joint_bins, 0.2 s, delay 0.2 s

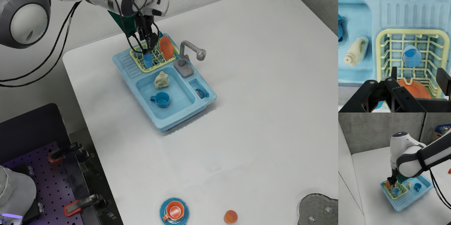R joints 27 42 4 -95 -5 135 29, 593 346 183, 0 -1 -100, -9 100 -1, 60. Camera 336 -362 984, 22 43 -87, 89 -45 0

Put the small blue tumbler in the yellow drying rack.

128 128 128 128 128 128 128 175
